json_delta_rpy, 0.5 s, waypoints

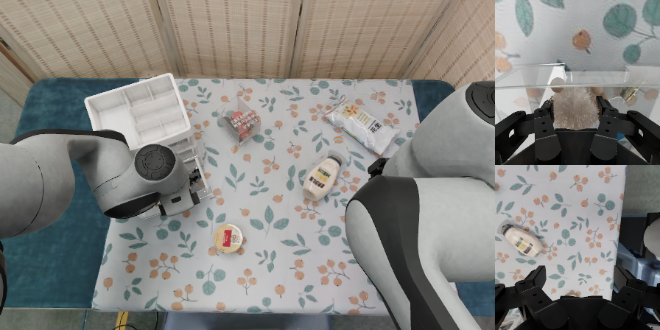R 323 -257 306, -3 1 -100, -100 2 3, 85. L 498 158 31, 22 8 -97, -33 94 0, 49. Camera 180 -33 863, 41 0 -91, -4 -100 -1

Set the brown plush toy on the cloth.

{"left": {"position": {"x": -16.2, "y": -5.9, "z": 80.6}, "rotation": {"roll": -0.2, "pitch": 0.2, "yaw": -0.2}, "grip": 0.10}}
